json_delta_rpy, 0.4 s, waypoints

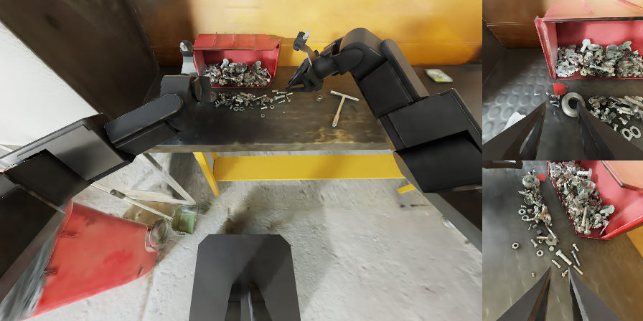R 673 -135 69, 32 58 -75, 92 -37 11, 26. L 670 160 58, 83 0 -56, -1 -100 -1, 49. Base. Camera 219 23 370, 50 0 -87, 1 -100 0

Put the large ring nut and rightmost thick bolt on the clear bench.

{"right": {"position": {"x": 6.6, "y": -8.3, "z": -7.4}, "rotation": {"roll": -3.7, "pitch": 2.4, "yaw": 15.7}}, "left": {"position": {"x": -1.3, "y": -7.4, "z": 1.7}, "rotation": {"roll": -0.3, "pitch": 3.1, "yaw": -1.9}, "grip": 0.56}}
